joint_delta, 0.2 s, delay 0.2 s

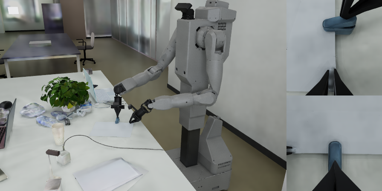R joints -26 -19 35 69 18 -38 55, 640 -69 50, 19 42 -89, 90 -43 -1, 0. L joints -1 5 -22 -86 -2 39 8, 557 3 23, 62 -33 -71, -47 -88 0, 9. Torso joints -205. Base. Camera 1142 1674 884, -36 -87 -34, -92 38 0

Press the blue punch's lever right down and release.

R488508507505505477509500 L500500500500500500500491 B500500500
